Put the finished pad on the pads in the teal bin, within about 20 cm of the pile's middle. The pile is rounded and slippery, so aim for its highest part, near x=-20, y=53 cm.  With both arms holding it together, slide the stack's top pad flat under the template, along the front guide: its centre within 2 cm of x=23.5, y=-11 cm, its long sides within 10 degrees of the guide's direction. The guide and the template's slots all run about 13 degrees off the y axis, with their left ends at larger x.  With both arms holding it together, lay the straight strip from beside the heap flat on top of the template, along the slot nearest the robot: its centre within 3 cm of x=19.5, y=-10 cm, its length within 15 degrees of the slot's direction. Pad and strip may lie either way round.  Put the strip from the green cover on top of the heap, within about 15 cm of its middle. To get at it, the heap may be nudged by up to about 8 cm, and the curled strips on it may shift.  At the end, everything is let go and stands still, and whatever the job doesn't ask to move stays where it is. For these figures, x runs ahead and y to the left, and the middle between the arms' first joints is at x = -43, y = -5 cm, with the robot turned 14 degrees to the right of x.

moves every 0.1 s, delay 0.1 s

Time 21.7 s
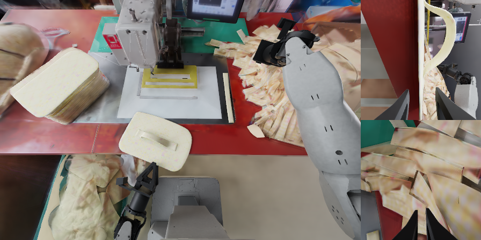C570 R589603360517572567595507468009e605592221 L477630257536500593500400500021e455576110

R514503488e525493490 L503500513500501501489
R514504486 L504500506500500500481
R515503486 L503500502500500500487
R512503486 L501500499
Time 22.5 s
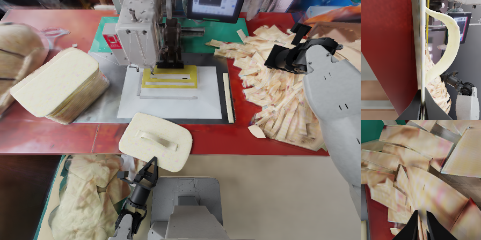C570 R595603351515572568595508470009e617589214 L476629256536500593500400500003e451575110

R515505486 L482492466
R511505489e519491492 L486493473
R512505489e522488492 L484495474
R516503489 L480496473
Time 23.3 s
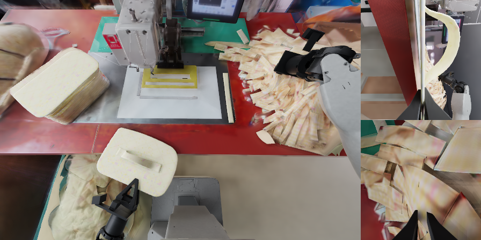C570 R601603345515572568595509470009e627584207 L463625239539500592500400500003e460564100

R512504492 L466501478e539498504
R511505492 L471502480e520498502
R509506491 L478502483
R510506490 L471501482
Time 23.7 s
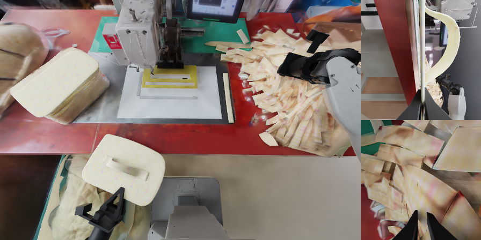C570 R603603343515572568595508470009e632581205 L447625231536500593500400500003e471564101

R509506491e515490494 L477502487
R508506493e515489497 L480502487
R509504494 L477502485
R508504494 L468502481
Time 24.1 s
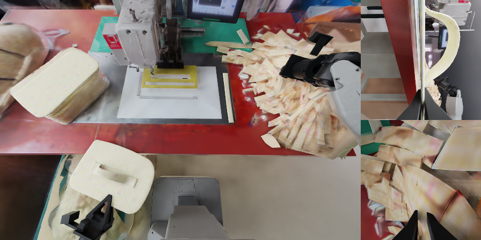C570 R605603341515572568595509470009e634579204 L439625227536500593499400500003e470564101

R506505495 L475502487
R501506495 L479502488
R496505495498499499500e505496500 L476502485
R493505496e504496501 L469502482
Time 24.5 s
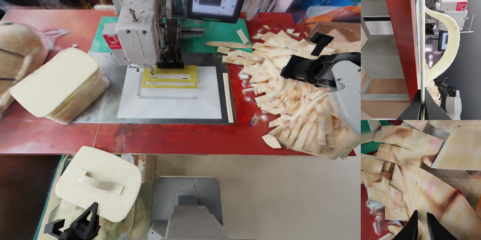C570 R605603341516572568595507469009e635578204 L429626221536500593500400500003e466565101

R494504497 L475502487
R488503497499498500500 L479506489
R478504496 L476509486499499499497
R471504495500496500500 L468512483
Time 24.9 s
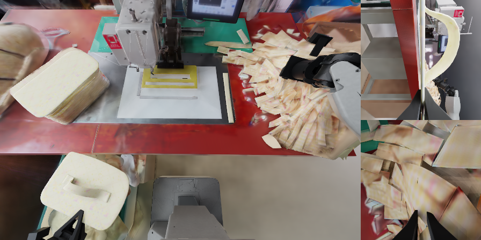C570 R603602340518572567595505469009e635578204 L418627216536500593500400500003e460565101

R477504496500497501500 L477507489
R479505496499497501500 L480510491499498500497
R478505496499497501500 L477514491499497499497
R472504496499496501500 L472521488499496499497e480504504
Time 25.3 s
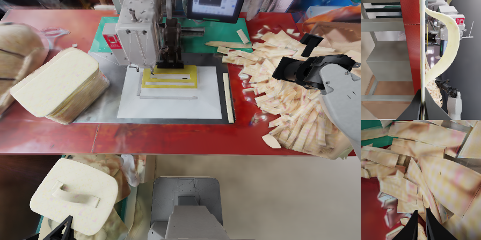C570 R596602340516571568596505472009e633580205 L408631211533501595500400501003e454565101

R476504496499497501500 L480516491499497500497e482501501
R480503497499497500500 L479513492499498500497
R480500497e496502504 L477516491499497500497
R477499497501497500500 L471523487498496500497
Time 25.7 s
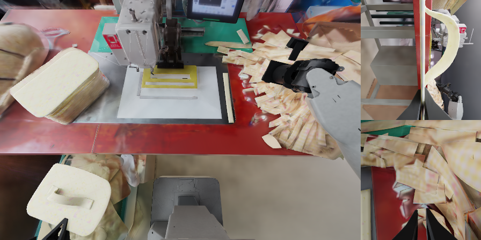C570 R587604338513572568597506476009e630582206 L399638207529503596499400503003e448567103

R482499498 L478516491499497500497
R483504495500497500500 L479513493499497500497
R482507493500496500500 L476516492499496500497
R477509490500496500500 L470521489499496500497
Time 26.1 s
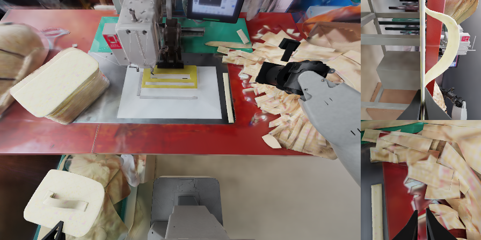C570 R580605337510572569598506480009e629583207 L390646204524505597499400505003e444570106

R483507492499497500500 L478515491499497500497
R483510490499497500500 L479515493498497500497
R482514487499495500500 L478519492499495500497
R478519483499494501500 L474526489498494500497
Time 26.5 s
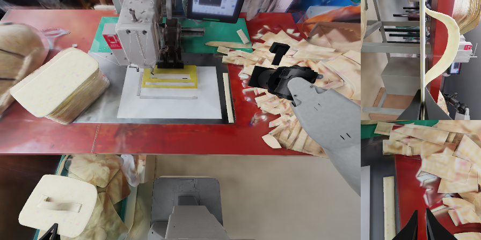C570 R572607334506572570599507485009e627584206 L381653200519507598498400507003e440573109

R486515487499496501500 L482517493498496500497
R488513488499497500500e493507490 L484518495498495499497
R484513487499496500500e492509489 L483524495498493499497
R477517483499495501500 L481534493496491499497
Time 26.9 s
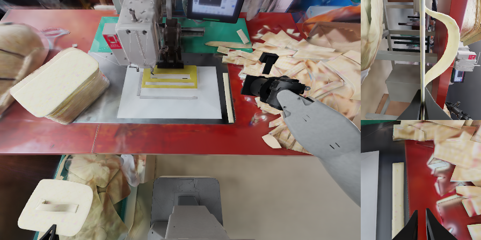C570 R568611330503571570599507489009e626586203 L373661196511510599497401510003e437577114

R481516485498495501500 L489522496497494499497
R488515488498497500500 L491519498498494499497
R491513491499498499500 L491520498498494499497
R490513491500497500500 L491524494497493499497
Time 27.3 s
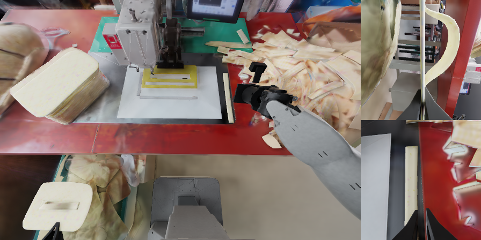C570 R561616326499572569600507494009e624588200 L369670195502514599495401514003e437581119

R490512491e493507491 L494520497497495499497
R496509494e491507491 L497510500
R496511494 L498508500
R495512495 L498509499500499500497
